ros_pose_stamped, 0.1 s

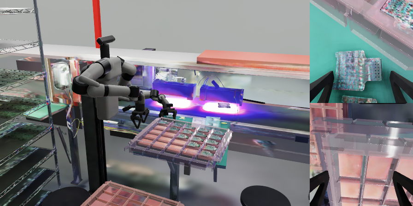R 307 -186 140, 2 -3 -100, 1 100 -3, 89. L 382 168 19, 38 -60 -71, -84 -54 1, 79. Camera 909 -1596 833, -32 88 -34, 94 34 0
right_pose: {position: {x: 0.3074, y: -0.1860, z: 0.1401}, orientation: {x: 0.005, y: 1.000, z: -0.013, w: 0.012}}
right_gripper: {position: 0.0890}
left_pose: {position: {x: 0.3818, y: 0.1683, z: 0.0191}, orientation: {x: 0.811, y: -0.441, z: 0.335, w: 0.188}}
left_gripper: {position: 0.0785}

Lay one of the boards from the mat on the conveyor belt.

left_pose: {position: {x: 0.3882, y: 0.1651, z: 0.0139}, orientation: {x: 0.812, y: -0.440, z: 0.337, w: 0.183}}
left_gripper: {position: 0.0781}
